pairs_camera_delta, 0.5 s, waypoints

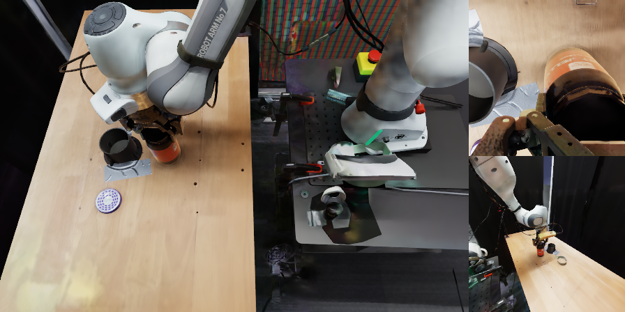R -186 -47 749, 2 45 89, 100 8 -6, 71. Camera 747, -1 -44 -90

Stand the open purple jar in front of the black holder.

position x=+1 y=+0 z=+2 rotation rx=+0.4 ry=-0.3 rz=+0.3 grip=+16
